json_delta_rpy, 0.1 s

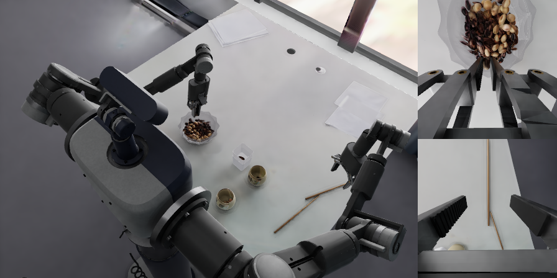R 628 -340 88, 0 1 -100, -41 -91 -1, 74. L 470 292 88, -12 4 -99, -97 22 13, 13. Camera -158 -403 1240, 41 40 -82, 70 -71 0

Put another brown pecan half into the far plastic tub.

{"right": {"grip": 1.00}, "left": {"position": {"x": 4.1, "y": -23.3, "z": 3.8}, "rotation": {"roll": -1.2, "pitch": -0.4, "yaw": -5.7}, "grip": 0.15}}
